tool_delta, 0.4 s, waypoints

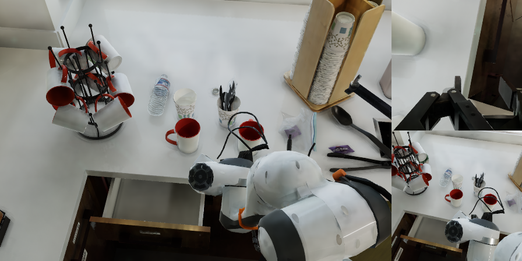R 122 1158 659, 31 84 44, 8 43 -90, 52. Camera 1245, 0 80 60, 100 0 0

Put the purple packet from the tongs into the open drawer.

R637408575481511487501
